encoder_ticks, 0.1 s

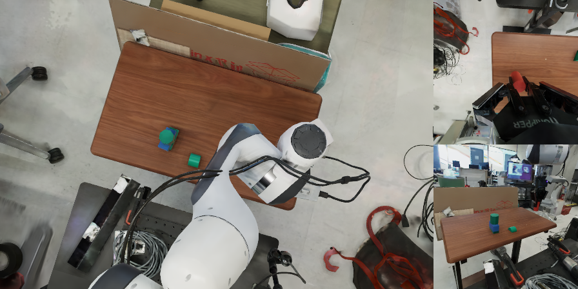R joints -1 23 -18 -119 10 141 -32, 554 -195 92, -1 -1 -100, -11 99 0, 30. Camera 403 -56 1267, 11 3 -99, 31 -95 1
2031,2307,1842,697,2156,3648,1689,30

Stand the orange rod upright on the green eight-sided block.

2080,2239,1842,638,2129,3645,1753,0
